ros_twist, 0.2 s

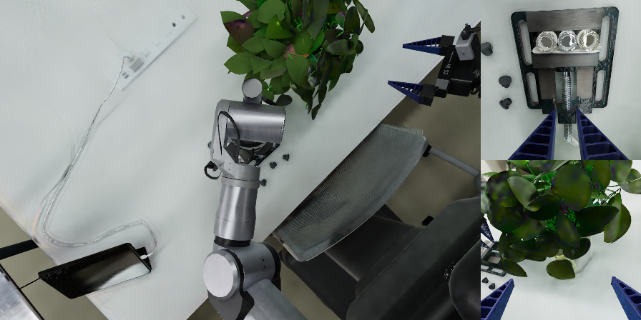R 284 -327 210, 83 38 -41, 30 -92 -25, 103. L 411 5 87, -1 -1 -100, 100 -4 -1, 24. Camera 353 103 1002, 4 -4 -100, -71 -71 0

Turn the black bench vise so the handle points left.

right_twist: {linear: {x: 0.000, y: 0.000, z: 0.000}, angular: {x: 0.00, y: 0.00, z: 0.00}}
right_gripper: {position: 0.103}
left_twist: {linear: {x: 0.005, y: 0.014, z: -0.010}, angular: {x: 0.03, y: -0.01, z: 0.00}}
left_gripper: {position: 0.023}
